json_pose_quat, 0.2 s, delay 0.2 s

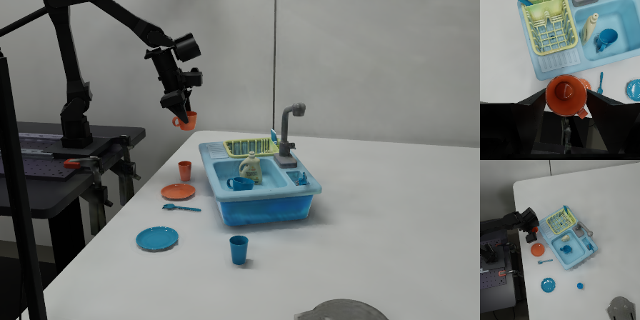R 288 116 208, 34 5 -94, 14 -99 0, 53. Camera 695 -1136 590, -18 91 -37, 98 20 0
{"arm": {"position": [0.288, 0.116, 0.208], "rotation": [0.014, -0.982, -0.068, -0.175], "gripper": 0.053}}

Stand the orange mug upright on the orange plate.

{"arm": {"position": [0.300, 0.076, 0.129], "rotation": [0.004, -0.984, -0.014, -0.176], "gripper": 0.047}}
